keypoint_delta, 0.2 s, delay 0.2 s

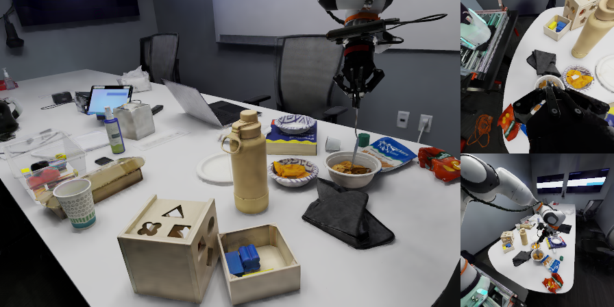R 309 258 789, -20 80 -57, -82 18 54, 4. Camera 491, -4 43 90, 100 9 0

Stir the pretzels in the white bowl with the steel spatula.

R462499529500502504508501499
